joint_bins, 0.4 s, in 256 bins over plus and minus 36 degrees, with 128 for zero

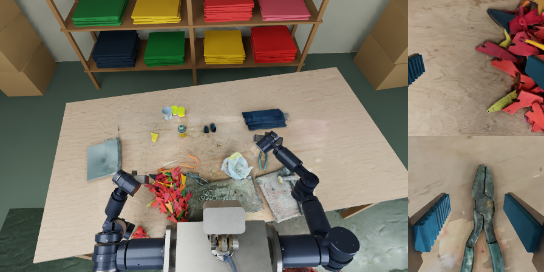R joints 163 -88 11 34 54 -63 -133, 675 -327 61, 43 -7 -90, -17 -99 -1, 49. L joints -108 -76 116 -134 -16 127 -36, 399 430 125, 29 1 -96, 0 -100 -1, 92. Camera -98 41 1363, 54 1 -84, -2 -100 -2

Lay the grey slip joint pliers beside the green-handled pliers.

128 112 170 107 99 113 111 133 128 128 128 128 128 128 128 254
